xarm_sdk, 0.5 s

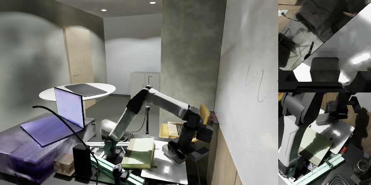R 333 45 94, -18 16 -97, -65 -76 0, 44. Camera 367 -680 585, -27 93 -25, 96 28 0
arm.set_servo_cartesian([332.6, 45.3, 93.7, -179.9, 14.1, -40.8])
arm.set_gripper_position(511)

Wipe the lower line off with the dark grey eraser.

arm.set_servo_cartesian([330.2, 45.0, 76.3, -180.4, 15.2, -39.8])
arm.set_gripper_position(341)
